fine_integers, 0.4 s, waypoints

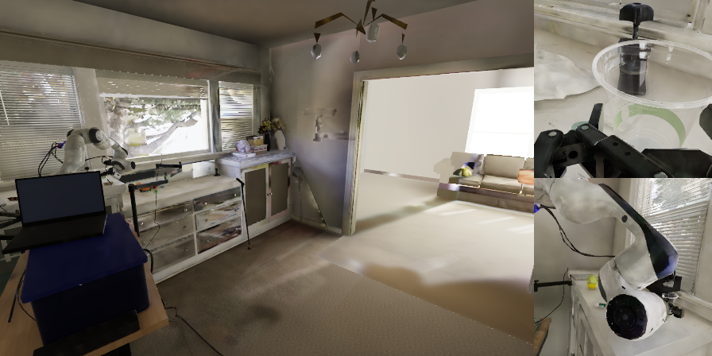R 617 -176 59, 68 68 -28, 71 -71 2, 88. Camera -2048 -81 601, 79 -56 -25, -58 -82 0
61745,-17597,5937,-20316,-8601,-15437,8810

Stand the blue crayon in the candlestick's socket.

56060,-23624,8094,-19250,-13766,-13574,8820
